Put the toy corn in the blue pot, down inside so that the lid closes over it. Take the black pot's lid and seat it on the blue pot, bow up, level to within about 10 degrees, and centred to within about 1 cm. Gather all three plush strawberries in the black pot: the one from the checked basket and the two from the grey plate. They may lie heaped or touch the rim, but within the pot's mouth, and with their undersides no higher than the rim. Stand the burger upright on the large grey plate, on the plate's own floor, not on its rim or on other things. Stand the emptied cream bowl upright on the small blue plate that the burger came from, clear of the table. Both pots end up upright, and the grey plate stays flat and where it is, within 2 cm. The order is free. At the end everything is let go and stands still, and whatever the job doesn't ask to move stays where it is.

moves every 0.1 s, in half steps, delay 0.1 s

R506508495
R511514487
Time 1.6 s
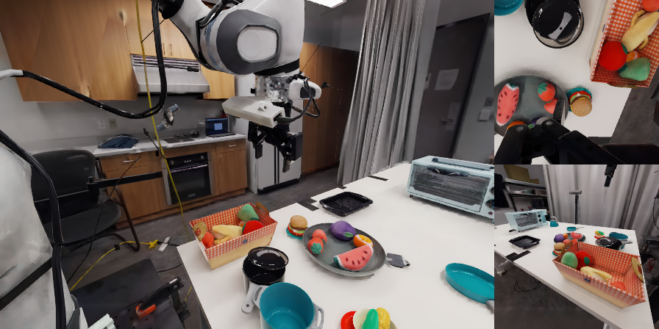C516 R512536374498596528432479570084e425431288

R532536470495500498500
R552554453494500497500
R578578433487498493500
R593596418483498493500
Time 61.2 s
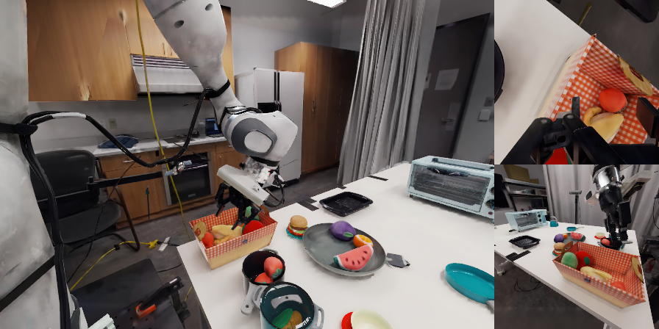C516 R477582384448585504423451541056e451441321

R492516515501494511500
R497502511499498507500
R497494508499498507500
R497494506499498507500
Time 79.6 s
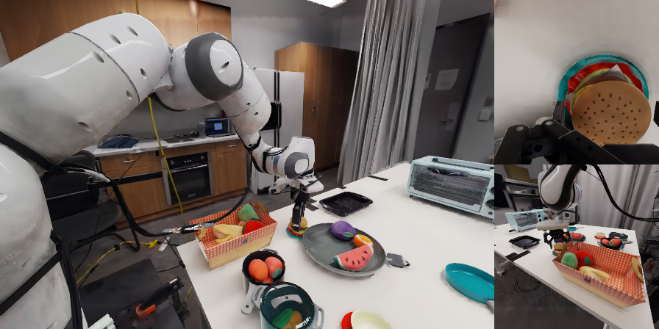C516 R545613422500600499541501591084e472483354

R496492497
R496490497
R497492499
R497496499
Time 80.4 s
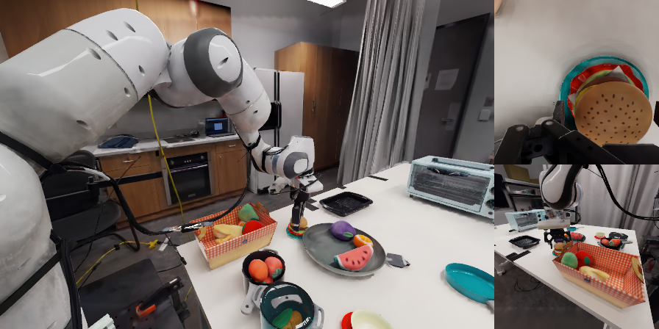C516 R544612421500600500540500592084e472481353

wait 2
R503502501500500500460
R503502501500500500460
R503502501500500500460
R503502501500500500460
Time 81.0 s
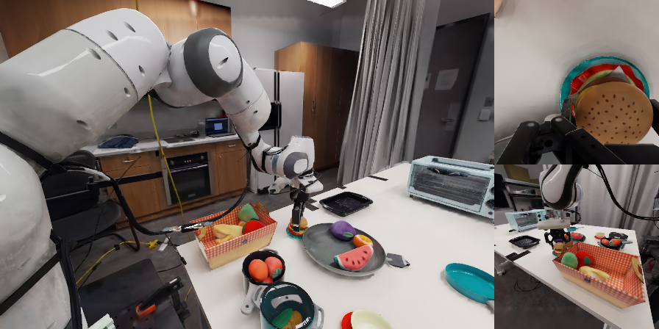C516 R544612421500600500540500592065e472481353

R500502500500500500460
R500504500500500500460
R500504500500500500460
R500504500
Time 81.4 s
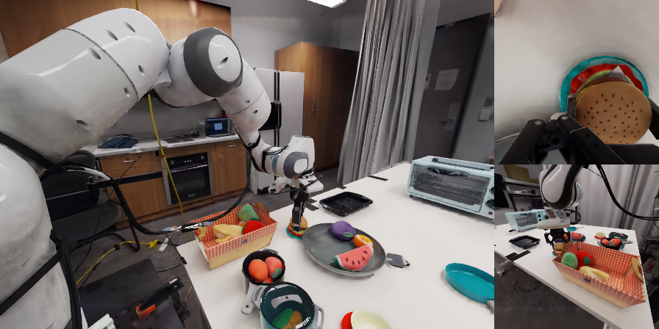C516 R544612421500600500540500592064e471481353

R500502500
R500502500
R500502500
R494496505
R488488511
R474470525
R462452540
R461430534
R465414518498500501490
R493396483496498502490
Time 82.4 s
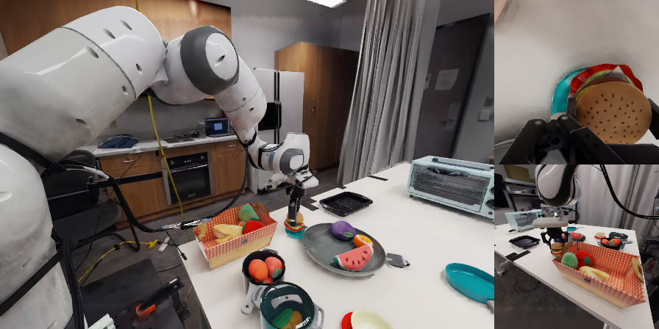C516 R540607427501600502537498593064e470478353

R519384450495496503490
R554394409494492501490
R579410380494486501490
R591442358494482501490
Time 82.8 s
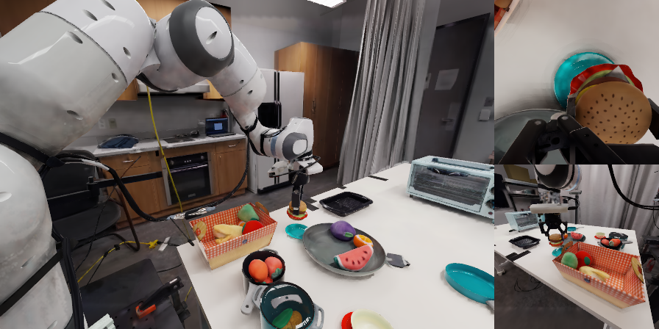C516 R547594421501600503534497594064e470472348

R591466351494480501490
R577486367495484503490
R564494385494486501490
R542496420494490501490
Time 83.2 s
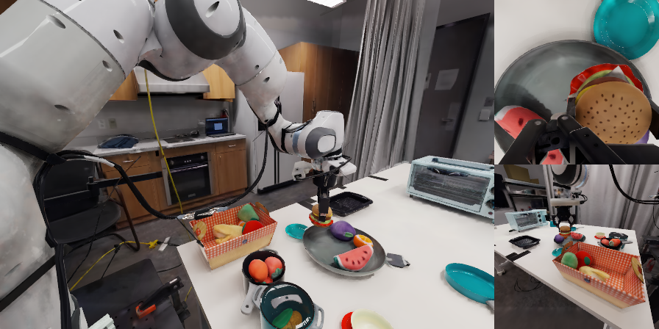C516 R562592401500600502527498596064e475469341

R526494446496492500490
R510492472496494500490
R502490486
R498490492
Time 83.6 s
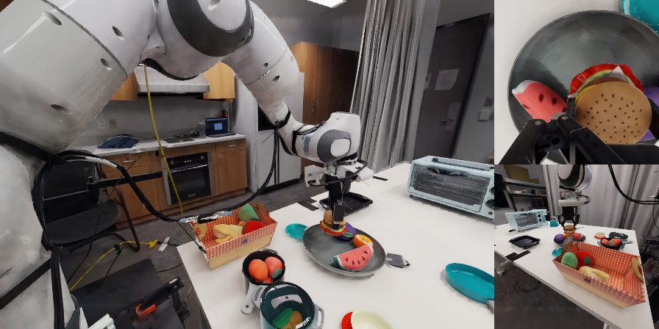C516 R566593395500600502524499597064e477469339

R496490493
R496490493
R496490493
R496490493
R496490493
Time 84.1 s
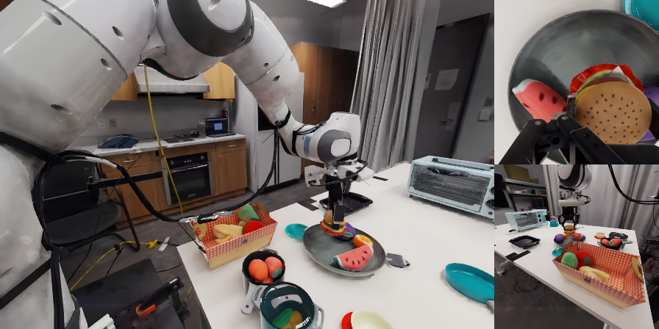C516 R566593395500600501523499597064e477469339

R495490496
R495490496
R496494497
R496498497
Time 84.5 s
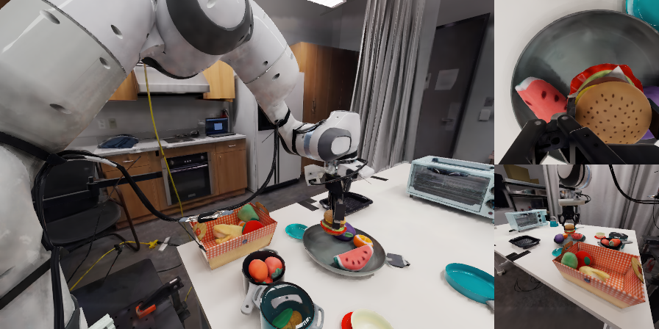C516 R565591394500600500522500597064e477468339

hold
hold
hold
hold
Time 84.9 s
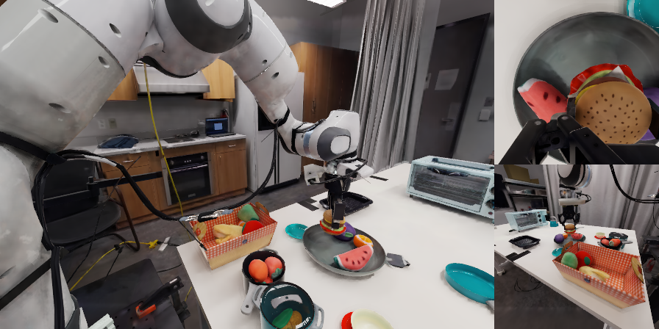C516 R565591394500600500523500597064e477468338

hold
hold
hold
hold
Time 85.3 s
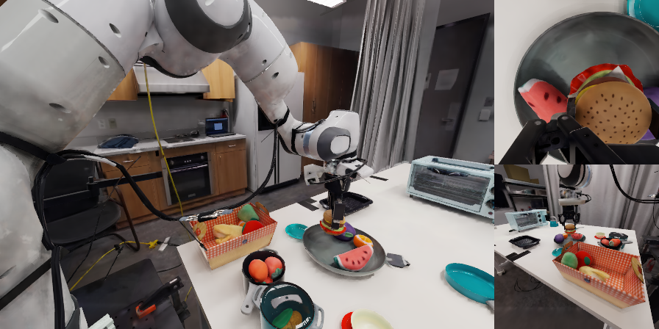C516 R565591394500600500523500597064e477468339

hold
R510512506
R520524512
R520554512
R520584512
R520598512
R521598514
R521582518
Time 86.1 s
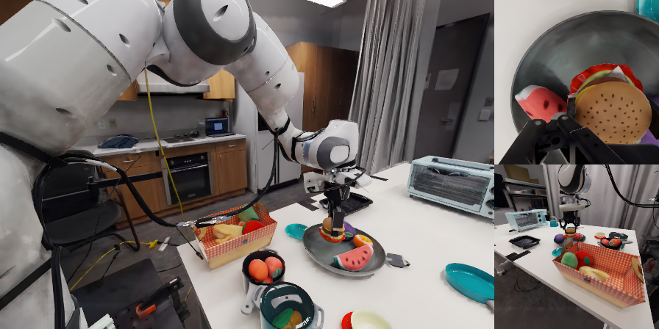C516 R565600393499600498523503597064e478472340

R520566521506502499490
R512548519508502498490
R502536512508502498490
R502526512508502498490
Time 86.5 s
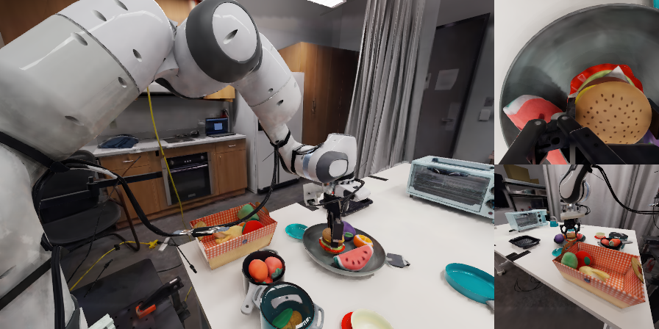C516 R565608392500600496523504597064e480477342

R500520513509502500490
R501516515509502500490
R504514516509502500490
R504514516509502500490
R504514516509502500490
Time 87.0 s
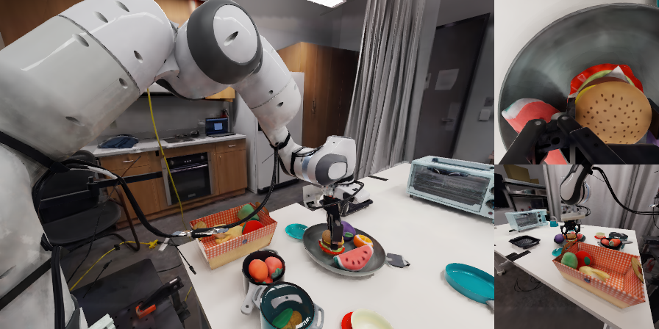C516 R565609392500600497523503597064e481478343

R504512512506500499490
R503510505
R504506503
hold
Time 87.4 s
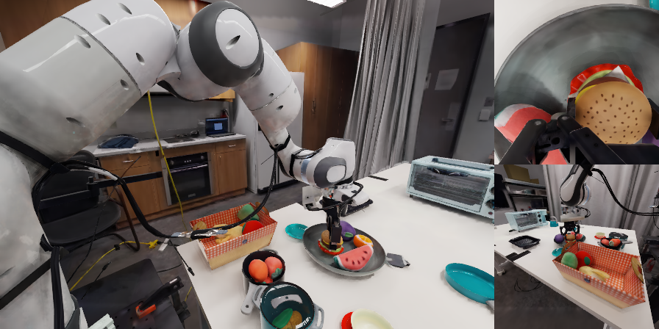C516 R565611394500600499524501597064e481478343

hold
hold
hold
hold
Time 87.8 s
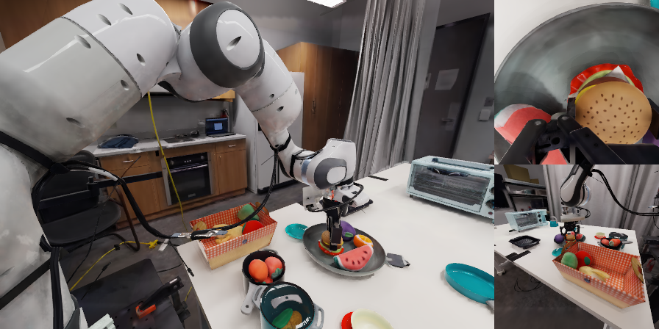C516 R565611394500600500524500597064e481479342

hold
R501498502501500502515
R501498502501500502515
R500498500500500500515
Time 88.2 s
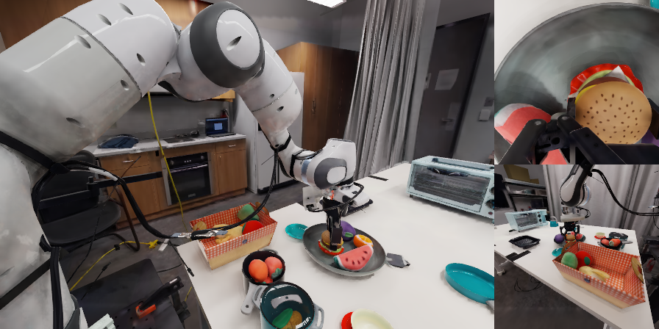C516 R565611394500600500523500597067e481479342

R499500498498500501509
hold
hold
hold
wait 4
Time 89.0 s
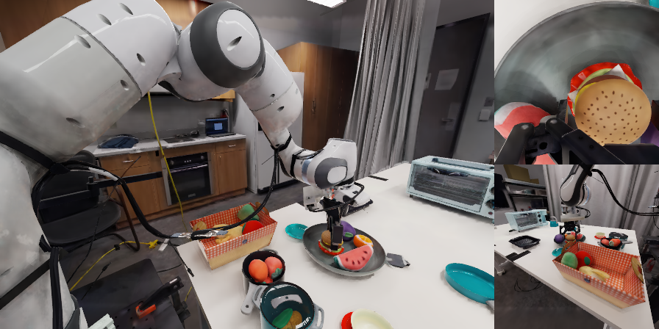C516 R565611394500600500523500597079e482479342

R495486496
R492472493
R492436493
R492400493
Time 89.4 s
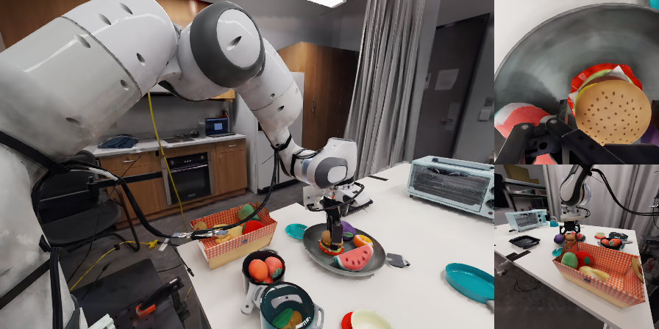C516 R565610394500600500523500597079e481477342

R490380480496502500500
R488374464493504499500
R491402417484508499460
R493432378476512501460
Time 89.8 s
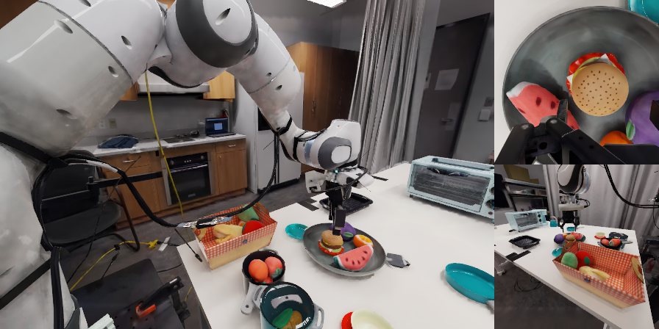C516 R566594393499600499523501597076e478471339

R490470338467518501460
R489496319462522500462
R485514311459524499471
R481520312456524498480
